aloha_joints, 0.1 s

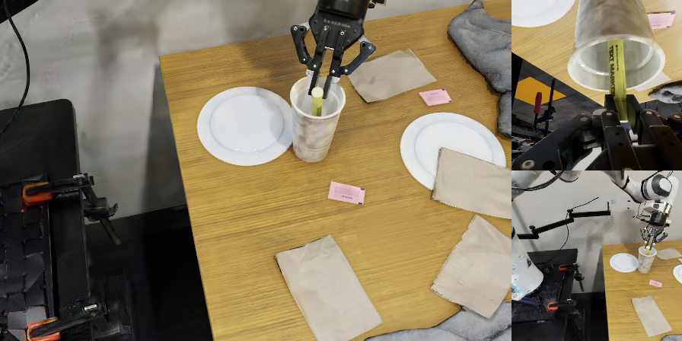R joints 40 62 -28 -66 1 90 142, 591 136 181, -38 -54 -75, 82 -58 0, 17. Camera 352 -379 814, 14 52 -84, 97 -26 0
[0.698, 1.082, -0.495, -1.159, 0.016, 1.563, 2.471, 0.19]

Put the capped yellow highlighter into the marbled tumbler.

[0.687, 1.114, -0.476, -1.153, 0.037, 1.602, 2.485, 0.00]
